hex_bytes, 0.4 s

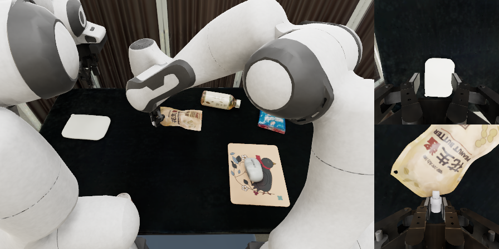R -126 679 581, 1 100 0, 56 -1 -83, 18. L -346 540 673, 0 100 0, -7 0 -100, 52. Camera 825, 0 77 64, 100 0 0

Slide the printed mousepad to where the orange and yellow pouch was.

5BD78689980D7FC7ADFEF6F678A79880080080063A
